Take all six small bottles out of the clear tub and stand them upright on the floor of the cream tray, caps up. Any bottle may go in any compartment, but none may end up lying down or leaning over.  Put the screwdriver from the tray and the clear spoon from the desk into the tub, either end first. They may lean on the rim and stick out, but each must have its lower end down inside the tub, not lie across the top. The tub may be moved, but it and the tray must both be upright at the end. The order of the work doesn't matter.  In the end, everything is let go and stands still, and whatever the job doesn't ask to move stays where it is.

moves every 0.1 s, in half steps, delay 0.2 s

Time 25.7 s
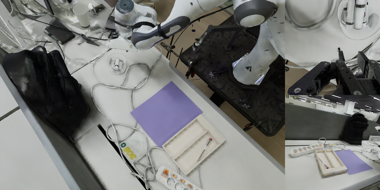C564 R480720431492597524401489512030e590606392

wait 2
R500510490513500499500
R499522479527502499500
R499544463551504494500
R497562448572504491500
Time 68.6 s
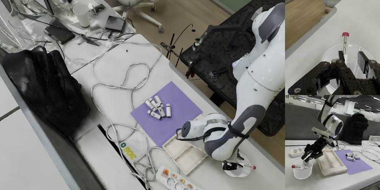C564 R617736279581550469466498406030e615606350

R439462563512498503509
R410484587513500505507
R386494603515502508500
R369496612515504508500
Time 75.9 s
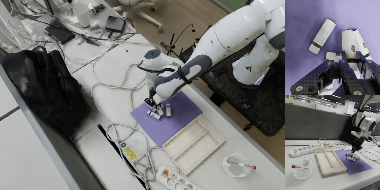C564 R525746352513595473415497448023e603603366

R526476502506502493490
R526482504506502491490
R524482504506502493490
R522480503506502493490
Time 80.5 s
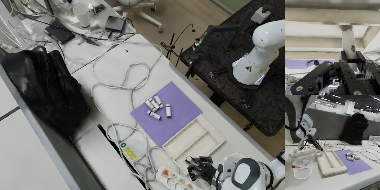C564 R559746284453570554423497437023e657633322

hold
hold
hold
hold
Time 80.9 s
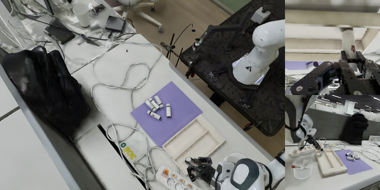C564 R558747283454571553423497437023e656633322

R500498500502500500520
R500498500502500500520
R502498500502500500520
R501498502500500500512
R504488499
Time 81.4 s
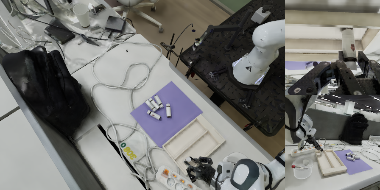C564 R558747283453571553423497437035e656634322

R507478496
R513456489
R518432484
R523422481
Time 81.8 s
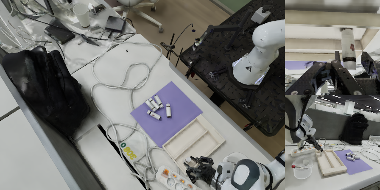C564 R558746283453570553423497436043e656633322

R527418482
R511430513494500490493
R494442542487500484493
R470442587477500476495
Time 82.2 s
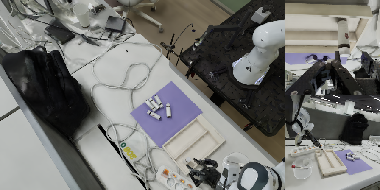C564 R560738279453570553423496437042e657630324

R454440620467496467500
R453440641459496459500
R459444648454496453500
R470460647449496448500
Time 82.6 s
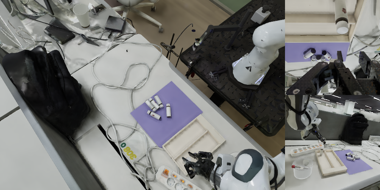C564 R551729288456576548422495438035e654619329

R475474642443496447500
R473488640439494448500
R470496637436494449500
R465498631437494453500
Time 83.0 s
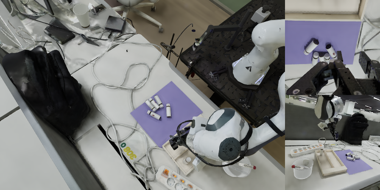C564 R539722311474591532421499439036e641601344

R460496626439494456500
R455494623438494460500
R453496622440494458500
R446500618444496461500
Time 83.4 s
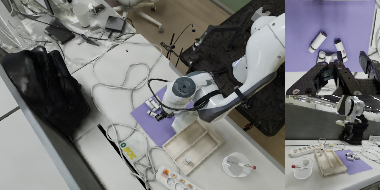C564 R530723333497600506421502439036e626593360

R437504612445496464500
R431530602452496469500
R428560598457496473500
R428594591465496475500
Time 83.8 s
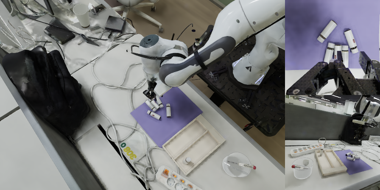C564 R523721355518596479421502438036e612594371

R426616589468496478500
R433608570475496484500e374630541
R442592551481496487500e401614543
R454562526485496492500
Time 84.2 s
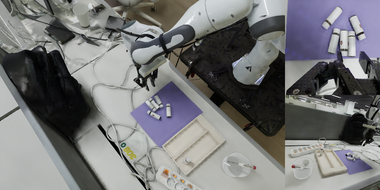C564 R514730372531588464422502438036e595606377

R463536507486498497500
R474518496490498500500
R482508491491500502500
R486504490493500502500
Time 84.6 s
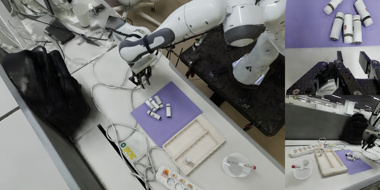C564 R510739378537584460423503437036e584618382

R490504491493502504500
R492506492495502503500
R493506494495502503500
R495506497
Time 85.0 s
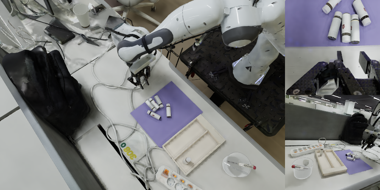C564 R508739378537583459423503436036e583620383

R496506499
R498504501
R498502501
hold
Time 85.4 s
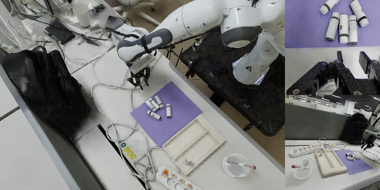C564 R508740377536583457423501436036e583620383

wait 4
R505518497500500500500
R511536490498502500500
R517562482497502497500
R525582473495502497500
R525584473495502497500
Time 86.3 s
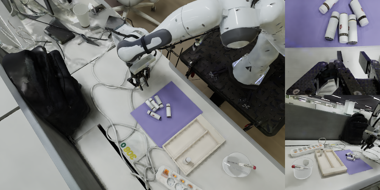C564 R508742377536582456422500437036e582621383

R522576477
R515558483
R509544488
R505526487
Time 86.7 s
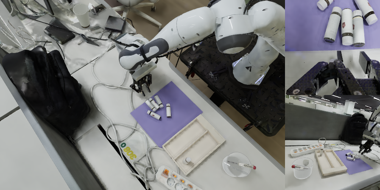C564 R511754374538581454422501437036e580627381

R505516487
R507508481
R512504478
R516502475
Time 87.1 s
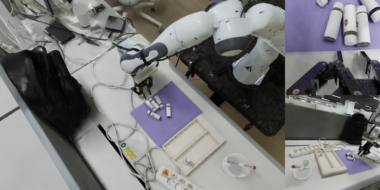C564 R512758373538580454422501437036e579629381

R521500472
R526498471
R529496468
R530494472
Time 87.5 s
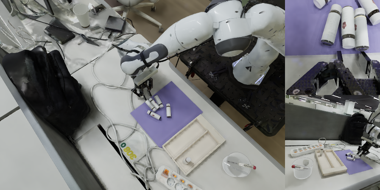C564 R513759370538580454422500437036e579629380

R529490474
R526488478
R526488480
R526488480
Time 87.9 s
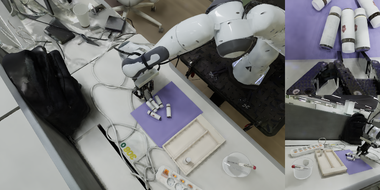C564 R514760368537581454422500437036e579629379

R523488481
R523490483
R517494490
R508496500500502500465
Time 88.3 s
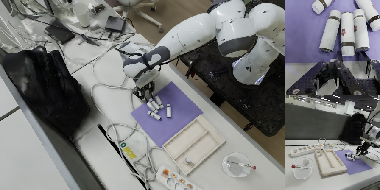C564 R516759366537581454422500437036e580627378

R500498506500502500465
R498498508500500498467
R496498507500500498478
R494482507500500498478
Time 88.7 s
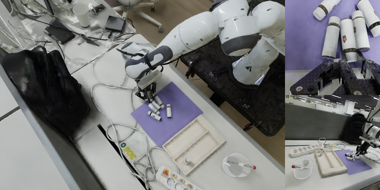C564 R518758365537581454422500438023e582625378

R494466507500500498478
R496438507
R498416508
R504418507
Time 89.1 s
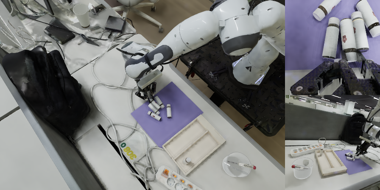C564 R517757365536581453422499438023e582624378

R508430508503498495490
R512458509506498493490
R514480510506498493490
R514492512508498492490
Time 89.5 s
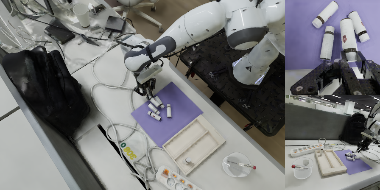C564 R515746365534580451421496438023e585618379

R512498511508498492490
R507498512508498492490
R505496512508498494490
R502496509506498493490
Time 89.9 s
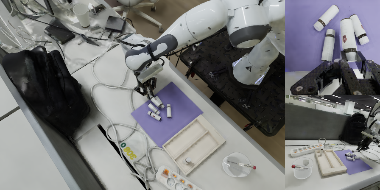C564 R517745365535580451421496438023e586617379

R499496506
R496496501
R494500500
R494504500
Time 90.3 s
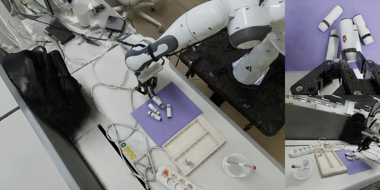C564 R518744366537580453422500438023e586617379

R496506501
R498508501
R498508501
R498506501
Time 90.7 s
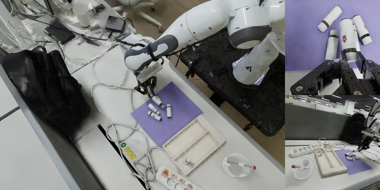C564 R517744366538580453422500438023e586617379

R498504501
hold
hold
hold
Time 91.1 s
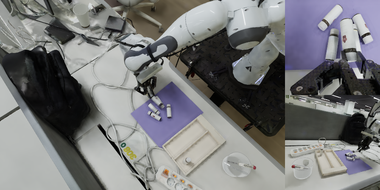C564 R517745366538580454422501437023e585617378

hold
R515482483508502508490
R527464466517504513490
R550436438532508522490
R575410416544510530490
R598398397551512535490
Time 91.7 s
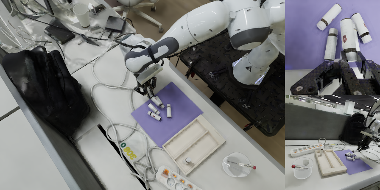C564 R517744365536583457422502438023e588615376

R618394389554514540490
R633420389557514545490
R635446396557514545490
R611472429539512534490
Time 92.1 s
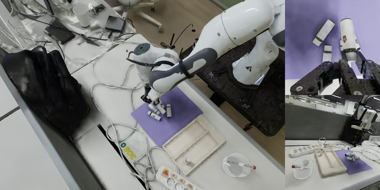C564 R524732349519596482418506443023e608600366

R599490434539510534490
R568496465527510525490
R570496451535510531490
R556496456527508525490
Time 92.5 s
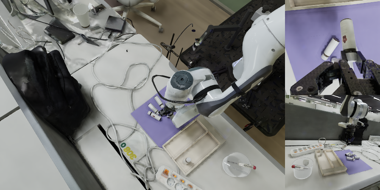C564 R539727335501600508415505448023e627591362

R571498431537508532490
R583502414550510537490
R593506400562512542490
R593508383566510547490e608602364
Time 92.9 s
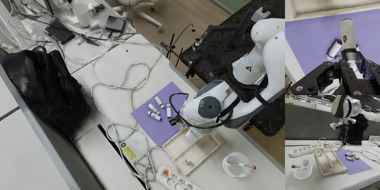C564 R548725327489596526411502454022e637591356

R586516377566510547480e602634356
R580524378565508547480
R564542392554506538480
R548554405546504532490
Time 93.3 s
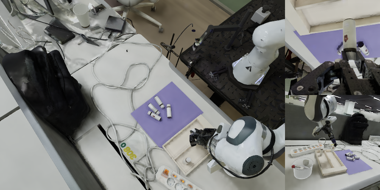C564 R565725310474579555408498460021e651602342

R526570438530504520490
R510578461518502509490
R503576480508504500490
R502570490501504494490
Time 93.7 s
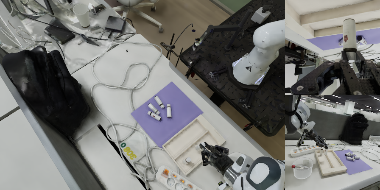C564 R573731298463559571409490460021e659622327

R506556493498504491490
R510546494496504491490
R515534491494504490490
R516526492494504490490
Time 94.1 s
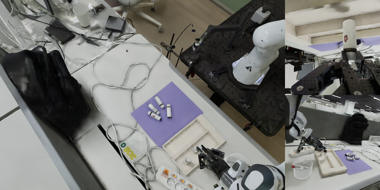C564 R572738297461555574409489460021e659631323

R518522492494502490490
R518520494494502490490
R517520496494502490490
R517520496494504490490
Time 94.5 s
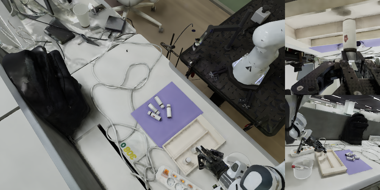C564 R571740296461555574409489460021e659633323

R514518495496502491490
R507512496496500493490
R503506497
hold
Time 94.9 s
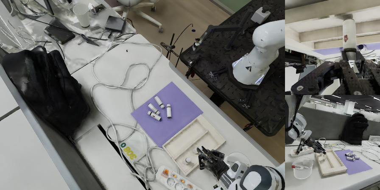C564 R573742296464557574408491462021e658633323

hold
hold
R502496500
R501496502
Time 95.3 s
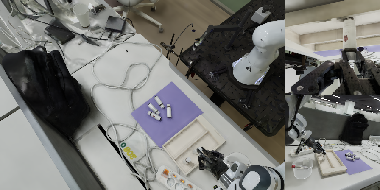C564 R573743296464558573408491462021e657633323

R501498504
R503500505
R502500507
R501500504
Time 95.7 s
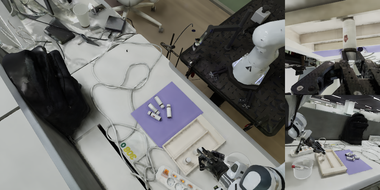C564 R573742295464559573408492461021e657632323

hold
hold
hold
hold
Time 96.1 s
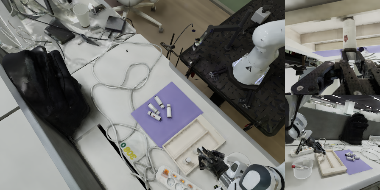C564 R573742296465559573408492462021e657632323

R500498500501500502522
R500498500501500502522
R500498500501500502522
R500498500501500502514
R503490497
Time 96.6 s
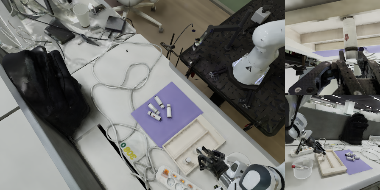C564 R574742296465559573408492462033e657632323

R504480491
R509456482
R513434472
R514424468
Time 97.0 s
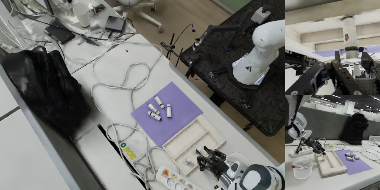C564 R574742295465559572408492462043e657631323

R512422468
R488446505500498500500
R465470543495496497500
R436490593490492491500
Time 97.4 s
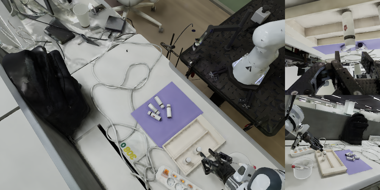C564 R577734291466561572408492463043e658627325

R417502626483490487500
R411506649478488482500
R415508660474488479500
R419508661471488476500
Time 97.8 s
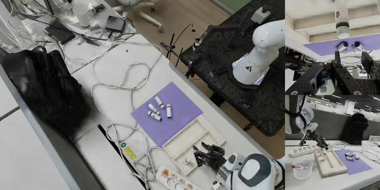C564 R567733301466566567408493461043e656620328

R421508660469488476500
R423506654468488478500
R422506648468488478500
R419506645468488478500
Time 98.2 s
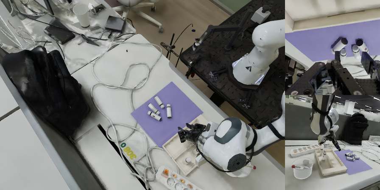C564 R552736324470577556410496457043e648608336

R415506644468488478500
R411506641468488480500
R413508635468490480500
R430506606473492483500
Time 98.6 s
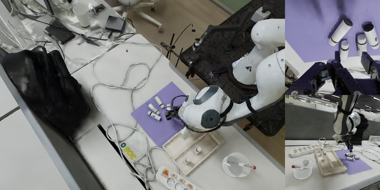C564 R539739347476587542412499453043e634600346

R443504581477494486500
R462502546483494492500
R475502525487494495500
R485502509493496496500
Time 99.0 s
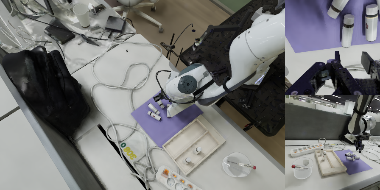C564 R528740366483594530414500450043e620597358

R491502502
R492502500
R492502500
R491500504
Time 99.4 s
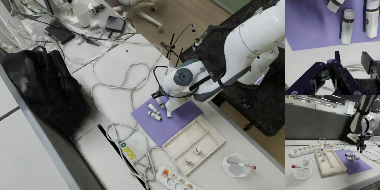C564 R527740367484595527415500448043e617596361

R490500506
R491500504
R493500502
hold
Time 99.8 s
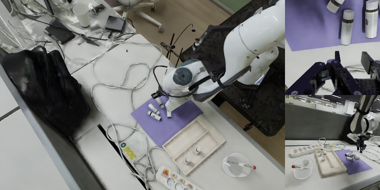C564 R527740368484595526415500448043e617596362

hold
hold
hold
hold
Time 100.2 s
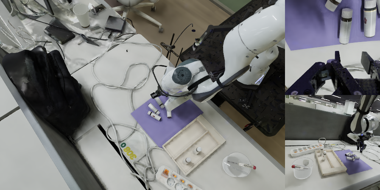C564 R526740368484595526415500448043e616596362

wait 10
R506514491505500503500
R510528484511500507500
R517550471518502511500
R519568466525502516500
